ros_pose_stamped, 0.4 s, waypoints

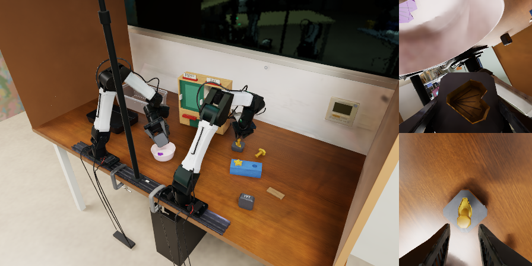R 456 -260 79, 11 22 -97, 84 -54 -3, 36. L 193 27 112, -48 -78 -40, 65 -62 44, 60. Camera -598 -742 901, 67 47 -57, 57 -82 -1
right_pose: {position: {x: 0.4558, y: -0.2597, z: 0.0791}, orientation: {x: -0.872, y: -0.473, z: -0.104, w: 0.072}}
right_gripper: {position: 0.0358}
left_pose: {position: {x: 0.1928, y: 0.0272, z: 0.1123}, orientation: {x: 0.808, y: 0.213, z: -0.397, w: 0.379}}
left_gripper: {position: 0.0602}

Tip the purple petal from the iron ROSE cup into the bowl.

right_pose: {position: {x: 0.4564, y: -0.2730, z: 0.0890}, orientation: {x: -0.908, y: -0.402, z: -0.106, w: 0.048}}
right_gripper: {position: 0.0455}
left_pose: {position: {x: 0.2209, y: 0.0308, z: 0.1253}, orientation: {x: 0.840, y: 0.240, z: -0.346, w: 0.342}}
left_gripper: {position: 0.0192}
